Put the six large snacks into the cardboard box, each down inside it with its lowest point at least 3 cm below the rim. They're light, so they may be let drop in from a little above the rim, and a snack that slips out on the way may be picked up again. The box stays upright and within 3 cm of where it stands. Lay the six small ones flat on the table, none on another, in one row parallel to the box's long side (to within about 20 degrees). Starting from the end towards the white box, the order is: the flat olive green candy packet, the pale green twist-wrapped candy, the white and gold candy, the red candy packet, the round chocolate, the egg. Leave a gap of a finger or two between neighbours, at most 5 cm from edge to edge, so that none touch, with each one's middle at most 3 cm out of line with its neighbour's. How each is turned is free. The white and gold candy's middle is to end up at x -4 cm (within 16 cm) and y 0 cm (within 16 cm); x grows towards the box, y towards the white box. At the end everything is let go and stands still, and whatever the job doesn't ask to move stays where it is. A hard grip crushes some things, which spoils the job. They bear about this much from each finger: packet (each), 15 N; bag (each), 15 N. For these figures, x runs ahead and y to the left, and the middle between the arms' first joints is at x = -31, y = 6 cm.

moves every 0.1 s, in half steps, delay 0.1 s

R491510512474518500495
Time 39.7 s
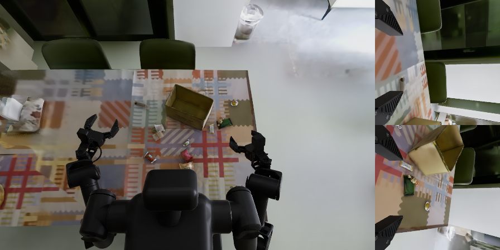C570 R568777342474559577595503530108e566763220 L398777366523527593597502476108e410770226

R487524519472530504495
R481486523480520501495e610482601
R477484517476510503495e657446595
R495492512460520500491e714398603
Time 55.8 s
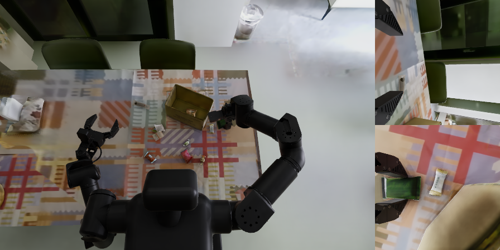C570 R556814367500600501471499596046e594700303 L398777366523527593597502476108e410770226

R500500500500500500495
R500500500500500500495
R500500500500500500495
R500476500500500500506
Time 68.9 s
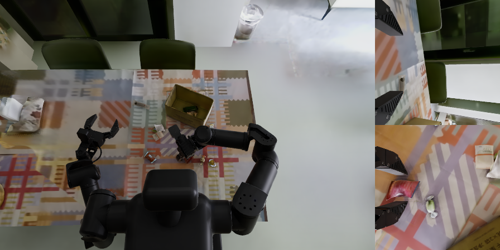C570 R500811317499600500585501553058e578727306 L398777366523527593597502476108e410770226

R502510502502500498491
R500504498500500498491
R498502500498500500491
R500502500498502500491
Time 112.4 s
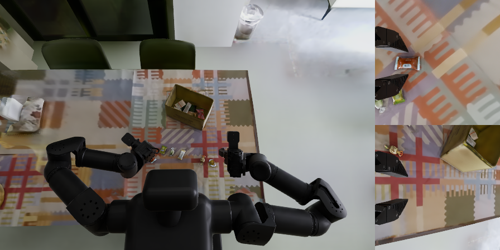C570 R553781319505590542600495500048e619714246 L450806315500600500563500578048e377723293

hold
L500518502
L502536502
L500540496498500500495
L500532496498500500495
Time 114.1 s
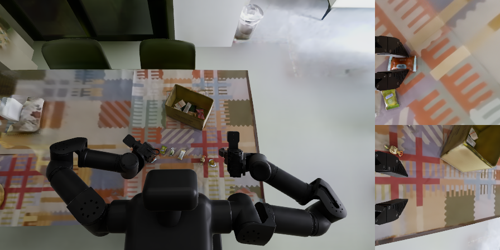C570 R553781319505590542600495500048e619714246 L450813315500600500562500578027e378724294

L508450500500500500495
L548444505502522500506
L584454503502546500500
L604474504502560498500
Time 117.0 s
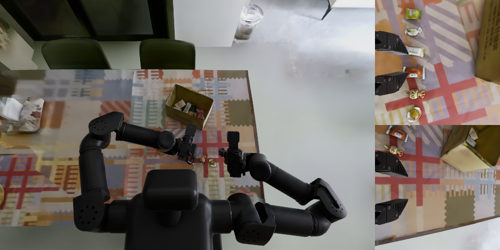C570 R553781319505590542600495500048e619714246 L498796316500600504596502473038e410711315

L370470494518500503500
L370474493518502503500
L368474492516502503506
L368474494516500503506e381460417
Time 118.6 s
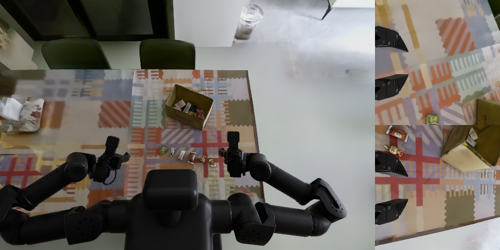C570 R553781319505590542600495500048e619714246 L418781315494591541596517476049e353707240

hold
hold
hold
hold
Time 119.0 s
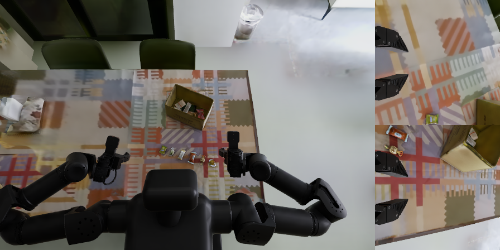C570 R553781319505590542600495500048e619714246 L418781315494591541596517476049e353707240

hold
hold
hold
hold
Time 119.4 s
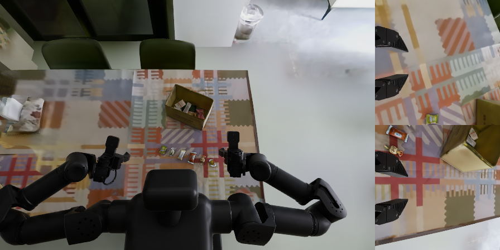C570 R553781319505590542600495500048e619714246 L418781315494591541596517476049e353707240

hold
hold
hold
hold
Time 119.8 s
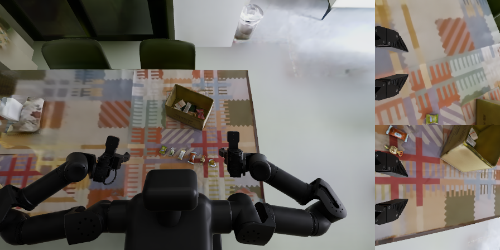C570 R553781319505590542600495500048e619714246 L418781315494591541596517476049e353707240

done
